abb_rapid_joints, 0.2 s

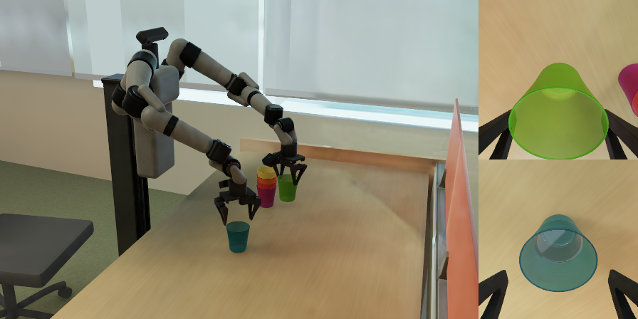R joints -57 57 -69 -81 -26 -26 -58, 436 -306 110, 0 0 -100, 72 70 0, 89. L joints -57 5 -59 -68 -30 18 -82, 532 -48 162, 0 -2 -100, -86 51 -1, 76. Camera 941 -1727 863, -31 89 -34, 94 33 0
T_ROB_R: MoveAbsJ [-57.5,57.5,-69.2,-81.0,-26.3,-26.4,-58.4], vmax, fine, tool0;
T_ROB_R: g_MoveTo 89.1;
T_ROB_L: MoveAbsJ [-57.5,5.4,-58.5,-68.0,-29.5,18.4,-82.3], vmax, fine, tool0;
T_ROB_L: g_MoveTo 75.6;

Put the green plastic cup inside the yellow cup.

T_ROB_R: g_MoveTo 89.8;
T_ROB_L: MoveAbsJ [-63.7,17.2,-60.9,-84.5,-22.7,24.7,-86.1], vmax, fine, tool0;
T_ROB_L: g_MoveTo 64.2;
